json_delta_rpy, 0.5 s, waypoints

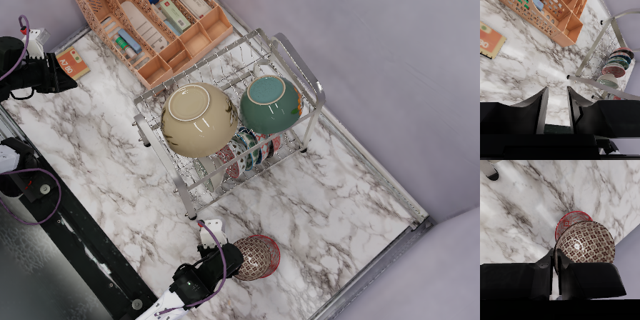R 269 -294 139, 52 24 -82, 77 -56 33, 4. L 249 325 241, 75 -4 -66, 42 -74 53, 35. Camera 222 -401 1592, 16 19 -97, 75 -66 0

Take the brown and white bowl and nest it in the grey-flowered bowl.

{"right": {"position": {"x": 22.6, "y": 1.9, "z": -0.6}, "rotation": {"roll": 11.7, "pitch": -0.3, "yaw": 2.6}, "grip": 0.00}, "left": {"position": {"x": 0.2, "y": -1.0, "z": 0.1}, "rotation": {"roll": -0.4, "pitch": -0.1, "yaw": -0.2}, "grip": 0.42}}
